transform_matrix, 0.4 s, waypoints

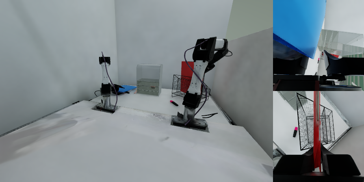R 372 -405 275, 55 53 -65, 75 -65 11, 11. L 353 346 45, 89 -38 -26, 24 -9 97, 50. Camera -700 -224 399, 89 34 -29, 36 -93 0
right matrix: 0.361 0.753 0.550 0.372 0.550 -0.648 0.527 -0.405 0.753 0.112 -0.648 0.275; gripper: 0.011
left matrix: 0.395 0.238 0.887 0.353 0.919 -0.095 -0.384 0.346 -0.007 0.967 -0.256 0.045; gripper: 0.050

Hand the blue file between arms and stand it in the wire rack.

right matrix: 0.369 0.749 0.550 0.375 0.563 -0.651 0.509 -0.405 0.740 0.122 -0.662 0.275; gripper: 0.000
